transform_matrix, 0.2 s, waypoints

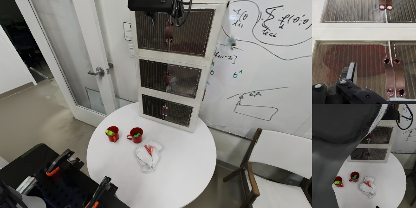R 671 -90 737, 61 6 -79, -10 100 0, 87. Camera 117 -355 821, 68 38 -62, 49 -87 0
matrix: -0.784 -0.097 0.613 0.671 -0.079 0.995 0.057 -0.090 -0.615 -0.004 -0.788 0.737; gripper: 0.087

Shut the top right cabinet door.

done
